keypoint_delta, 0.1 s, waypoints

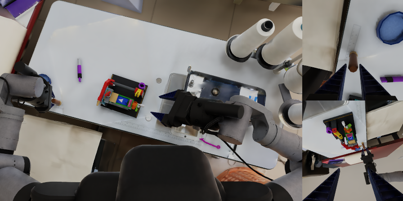R 22 875 144, -68 70 22, -45 -17 -87, 63. L -419 1092 200, -5 100 0, -1 0 100, 31. Camera 1159, 0 98 18, 100 0 0

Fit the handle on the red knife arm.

R500501501502501503498499495 L500515500502500506502501497
